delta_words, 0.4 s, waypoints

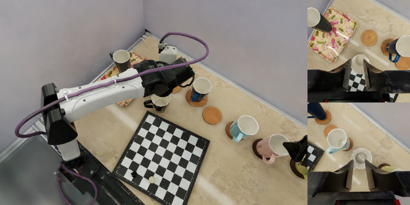R 467 574 109, -5 61 79, 100 1 6, 33. L 24 567 350, 3 69 73, 99 6 -10, 34. Camera 762, -1 91 42, 100 1 0

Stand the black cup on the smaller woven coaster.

R right 0 tipaway 0 open 1 L right 5 down 19 away 4 tipnear 2 cw 21 tipright 2 open 1
